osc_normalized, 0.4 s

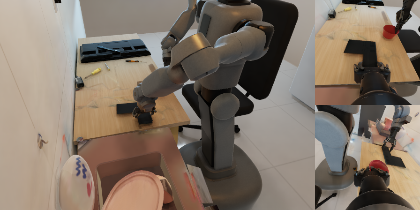R 196 -227 40, 24 69 -69, 96 -4 29, 6. L 383 -31 13, -7 -56 -83, -100 3 6, 75. Camera 562 909 754, -21 -79 -57, -97 26 0

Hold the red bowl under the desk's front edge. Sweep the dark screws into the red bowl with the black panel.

[-0.001, -0.003, 0.043, -0.004, 0.002, -0.002, -0.05, 0.001, -0.002, 0.027, 0.000, 0.000, 0.000, -0.94]
